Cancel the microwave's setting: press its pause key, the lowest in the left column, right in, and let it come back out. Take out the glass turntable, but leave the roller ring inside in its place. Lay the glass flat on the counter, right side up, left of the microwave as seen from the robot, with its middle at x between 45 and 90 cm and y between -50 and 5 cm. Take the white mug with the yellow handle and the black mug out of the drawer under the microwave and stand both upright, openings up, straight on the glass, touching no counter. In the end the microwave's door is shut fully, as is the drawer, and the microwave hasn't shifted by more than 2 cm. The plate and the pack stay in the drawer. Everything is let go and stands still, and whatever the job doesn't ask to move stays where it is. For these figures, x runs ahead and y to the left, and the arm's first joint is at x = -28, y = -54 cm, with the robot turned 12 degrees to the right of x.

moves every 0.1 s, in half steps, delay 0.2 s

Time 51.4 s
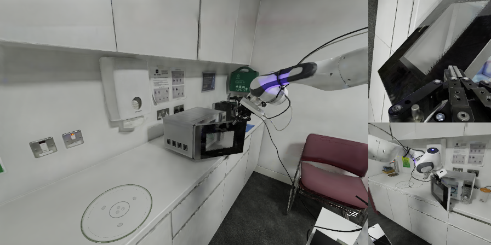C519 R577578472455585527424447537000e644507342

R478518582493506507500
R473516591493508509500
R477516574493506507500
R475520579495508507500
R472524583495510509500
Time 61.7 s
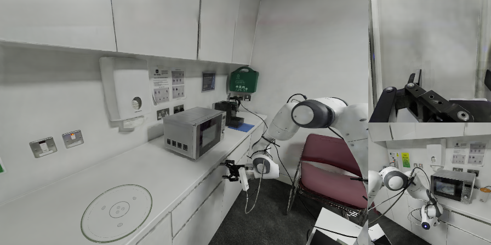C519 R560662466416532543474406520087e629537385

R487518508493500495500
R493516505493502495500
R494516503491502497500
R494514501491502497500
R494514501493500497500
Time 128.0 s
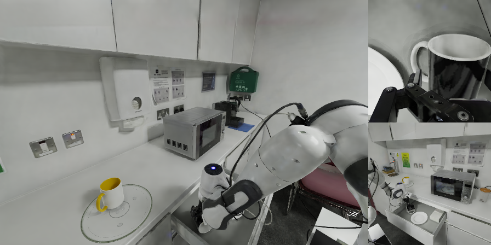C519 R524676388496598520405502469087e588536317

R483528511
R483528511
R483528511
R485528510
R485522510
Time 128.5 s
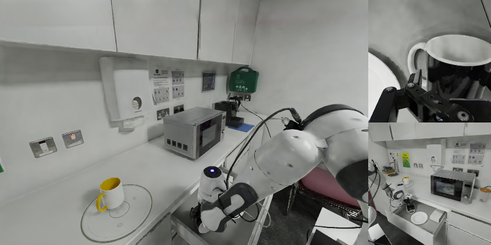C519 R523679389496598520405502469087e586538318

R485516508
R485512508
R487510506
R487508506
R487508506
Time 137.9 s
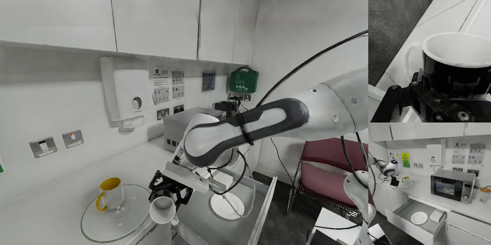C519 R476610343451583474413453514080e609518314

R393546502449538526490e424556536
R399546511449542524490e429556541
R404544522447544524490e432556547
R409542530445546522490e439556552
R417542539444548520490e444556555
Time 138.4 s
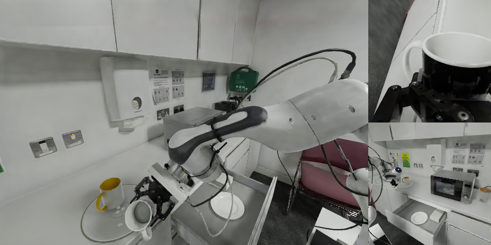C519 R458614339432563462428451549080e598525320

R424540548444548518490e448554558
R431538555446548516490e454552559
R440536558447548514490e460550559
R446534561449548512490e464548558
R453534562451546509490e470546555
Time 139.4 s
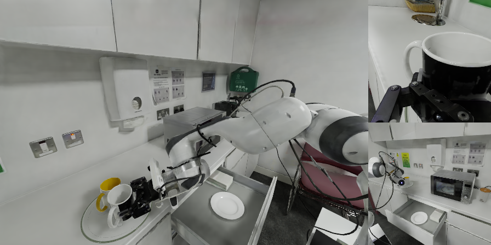C519 R439612353406523475471488595080e590535337

R490546530481520497490e483528523
R495550521487514496490e484526515
R498552514493512495490
R500552512495510493490
R500552512495510493490
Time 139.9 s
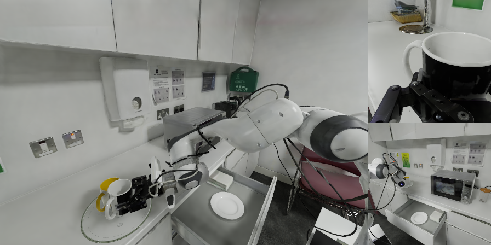C519 R437610356404518479479496598080e589537341

R502552512495508493490
R501546508497506494490
R499534506
R499516506
R499500504
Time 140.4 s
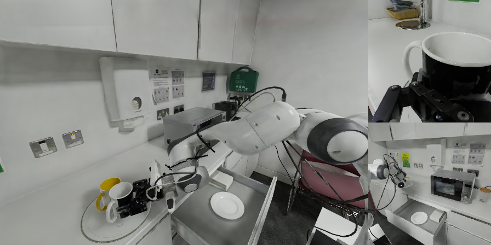C519 R437617357404520482482499598080e588539341

R500492502
R502490500
R504494497
R504498497
R506498497
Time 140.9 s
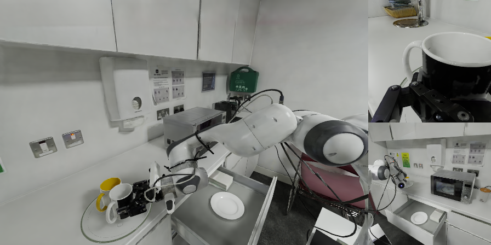C519 R436617358404520483482499598080e587540342

R506498497
R506498497
R506498497
R506498497
R506498497
R506500497
R506500497
R504502497
R504500499
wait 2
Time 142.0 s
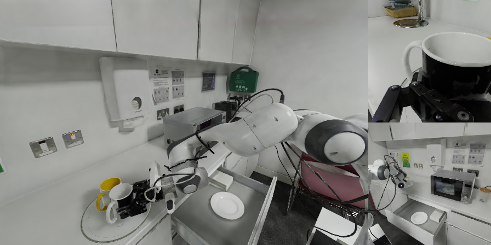C519 R437617358404521483482499598080e587539342

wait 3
R498514500
R498526500
R498534500
R496530501
R492528503
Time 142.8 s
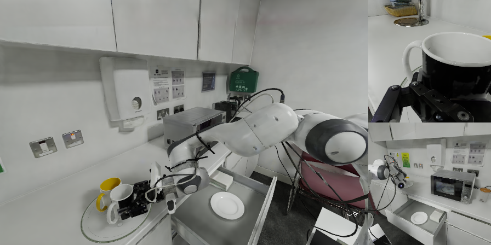C519 R438618358404522483482499598080e587539341

R488526504
R488526504499502506490
R486526504499502506490
R486528504499500506490
R486526504
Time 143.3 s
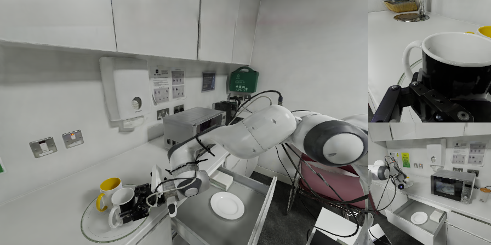C519 R438622357404522483482498598080e587540342

R487518506
R487512508
R487508508
R487508506
R487508506
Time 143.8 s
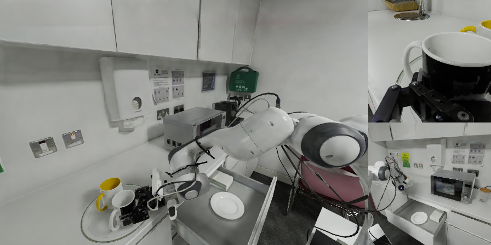C519 R438624357404522483482498598080e586542342

R487508506
R489508506
R491508505
R494510503
R498510500
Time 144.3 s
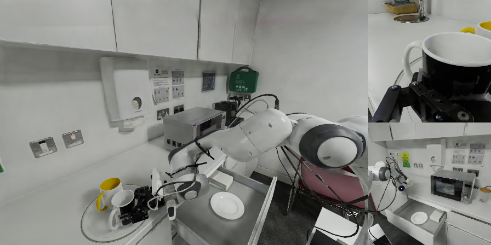C519 R437624358403519483482499598080e585543342

R500510500
R502510500
R504510499
R504510499
R504510499
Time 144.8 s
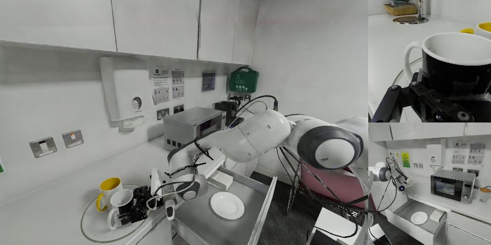C519 R436624358403519483482499598080e585544343

R504504499500500498514
R502498500500500498507
R502498500500500498507
R502496500
R514488500
R527482502
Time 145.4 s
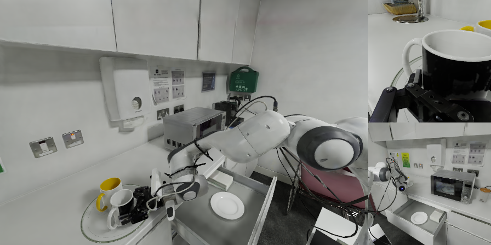C519 R436626358403519483482499598087e585544343

R539478504
R551474504
R572464505
R588454505
R606448502
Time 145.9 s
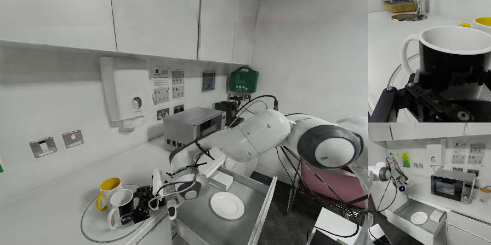C519 R439626360403520483483498598087e587541343

R617444501498498498500
R627444495498496498500
R605450488
R609464474499490494500
R613480461501486492500
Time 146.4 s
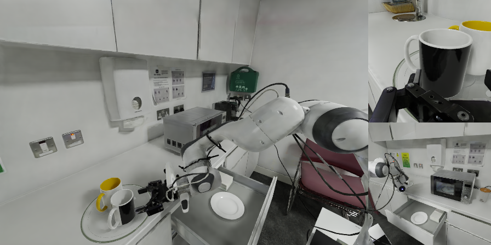C519 R453620363403521484484499599087e595531343

R622488453500482488500
R605488458499484490500
R607490458498484488460
R610492453498484484460
R618498448497484482460
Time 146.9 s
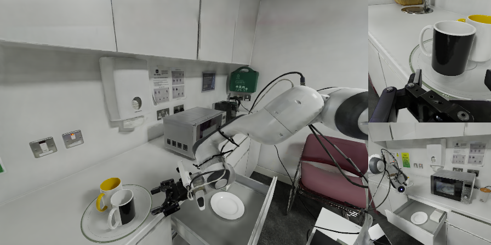C519 R467620360406527480478496598083e604522341

R600494455498486484460
R605498456499486482460
R609502457503486477460
R617510456504486473460
R602504463503490477465
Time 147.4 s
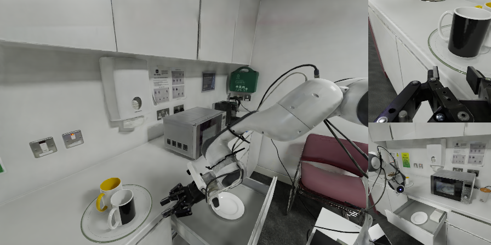C519 R481623354411536474470496595035e611517338

R603504458505490477475
R607506456506488475484
R616512452508486473494
R599506457505490477500
R601506457507490477500
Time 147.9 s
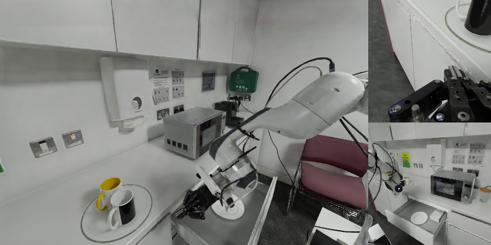C519 R495628349418549470463494593000e618512335

R607508456508490474500
R615512455510488472500
R599506459507490477500
R601506459507490477500
R605508460508490474500
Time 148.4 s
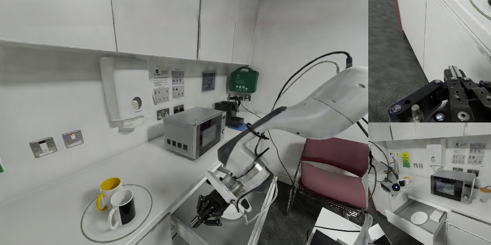C519 R509632344428562469456494590000e625509331

R615514459510490472500
R598508463509492476500
R602508463509492476500
R606510462511490476500
R615514460512490474500
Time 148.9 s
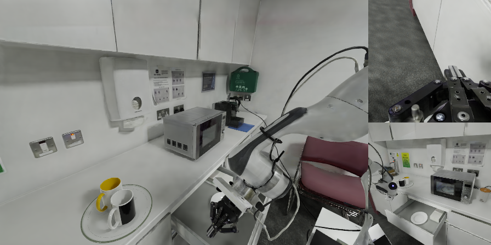C519 R523636339438572469450495586000e632507327

R598508467509492478500
R600508467509492478500
R604510468511492476500
R614516467512492474500
R599510471511494478500
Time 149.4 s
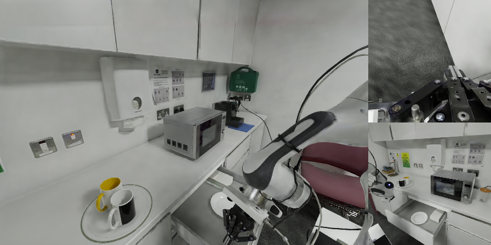C519 R537640333451581469443497582000e639505323

R599516471513494480500
R601522473513492478500
R609532472515492476500
R590524478511494480500
R565542490510498486500
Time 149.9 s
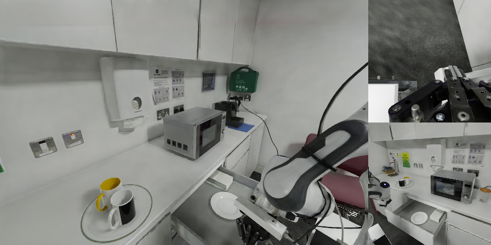C519 R551645328464589472437499578000e644505320

R544560499507500491500
R533580505505500493500
R519584507505498493500
R504578512503498493500
R488554516
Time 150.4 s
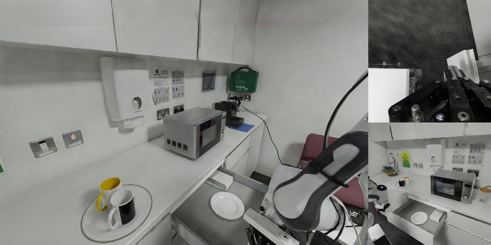C519 R559655327469592475436500577000e640505320

R481534519
R477516524
R478506526
R474500530
R473500536
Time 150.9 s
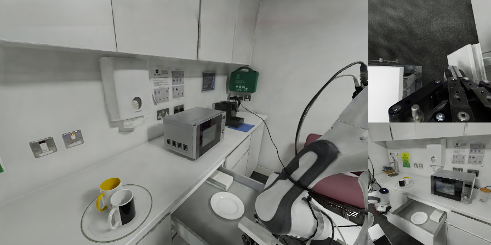C519 R556662328471593475436501577000e628508324

R459498549500502502500
R444496561499506504500
R430496573493516509500
R419496581490522516500
R417496583489524520500
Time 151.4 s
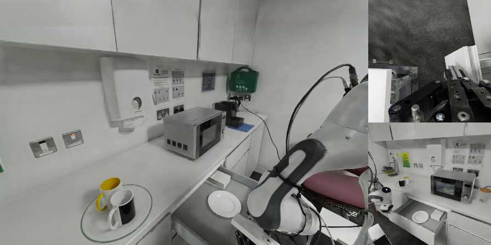C519 R550662333470592475436500577000e624509327

R414498586489526524500
R412498586487528524500
R411498582487528524500
R411496582488528526500
R411498582488530526500
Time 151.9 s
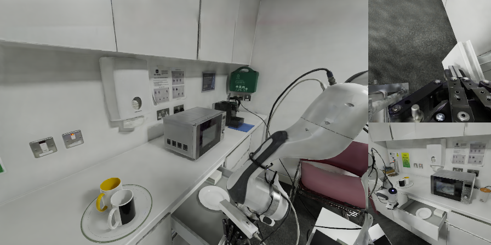C519 R536662345456586475449499586000e617513333

R413498582488528526500
R411498582488528526500
R411498584490528526500
R409498584490530526500
R410498586492530526500
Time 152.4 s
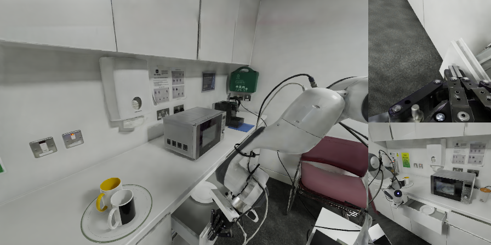C519 R522662357440577478465499594000e610518340

R410500586494530525500
R410500586496530525500
R429500569497524519500
R429500569497524519500
R431498565497524519500
